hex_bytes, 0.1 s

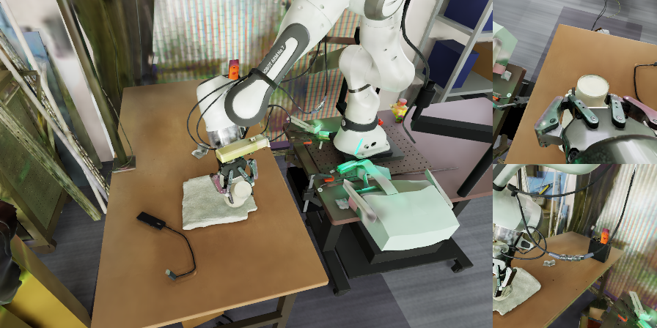R -15 672 574, 25 87 -42, -87 1 -49, 62. Camera 764, 0 69 73, 100 0 0

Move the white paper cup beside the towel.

7727947DC8007228044C8
